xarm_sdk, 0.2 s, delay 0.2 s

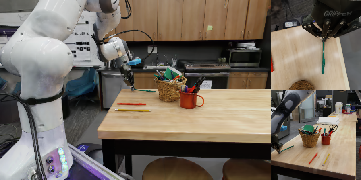R 640 173 19, 12 -34 -93, 94 35 0, 5. Camera -200 -502 306, 76 59 -26, 61 -79 -2
arm.set_servo_cartesian([640.2, 172.7, 19.2, -179.8, 21.0, 110.4])
arm.set_gripper_position(50)

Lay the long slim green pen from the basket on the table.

arm.set_servo_cartesian([639.3, 172.9, 19.1, -179.7, 21.0, 110.4])
arm.set_gripper_position(181)
